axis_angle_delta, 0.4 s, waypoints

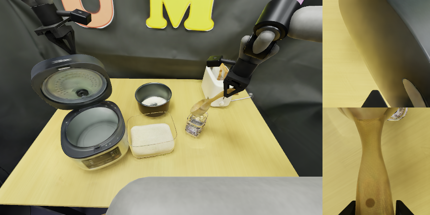R 462 -178 288, 8 10 -99, 85 -53 1, 25. L 527 357 406, 0 -16 -99, -100 0 0, 0. Base. Camera 64 60 623, 69 0 -72, 0 -100 0

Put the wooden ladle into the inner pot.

right position: 0.0 -0.6 1.2; rotation: -0.63 -0.21 -0.74 0.9; gripper: 0.0
left position: 0.0 0.2 -0.1; rotation: 0.71 0.48 0.51 0.3
base: 0.0 0.0 0.0
